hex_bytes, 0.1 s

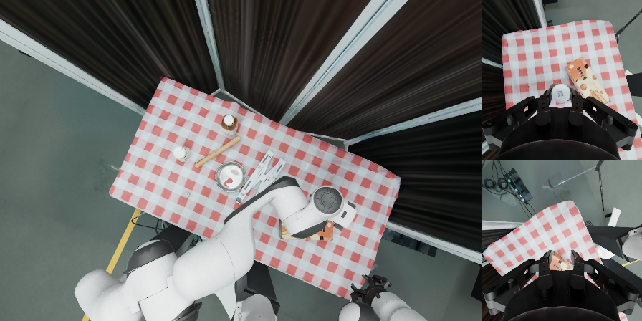R 417 899 -385, 0 100 0, -79 0 -61, 42. L 311 949 -129, 28 94 -18, -53 -1 -85, 38. Camera 1143, 0 100 5, 100 0 0

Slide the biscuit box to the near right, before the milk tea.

7FE80380480080080082C7DC7FE886800800800FFF
